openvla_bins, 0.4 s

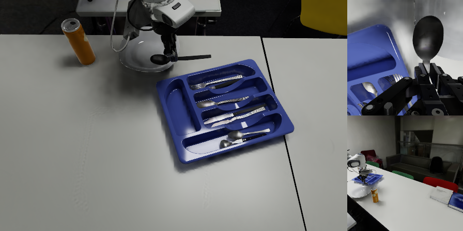R 0 -185 690, 16 46 87, 3 -89 46, 12. Camera 627, 0 -46 -89

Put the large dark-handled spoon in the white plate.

91 105 144 128 159 153 0
